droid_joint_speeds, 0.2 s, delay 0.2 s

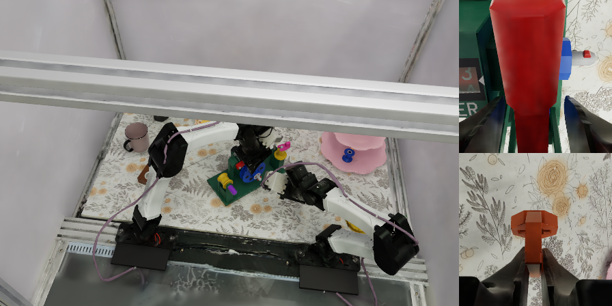R joints 44 49 28 -31 10 -44, 197 -185 96, 57 31 -76, 82 -17 54, 9. L joints -50 113 97 -55 3 -2, 265 -18 118, 20 -26 -95, -76 -65 2, 44. Camera -585 -59 1262, 62 8 -78, 13 -99 0

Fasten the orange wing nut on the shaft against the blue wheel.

[0.69, 0.10, -0.44, 1.01, 0.75, 0.44, 1.00, 0.00, 0.00, 0.00, 0.00, -0.01, 0.00, 0.48]
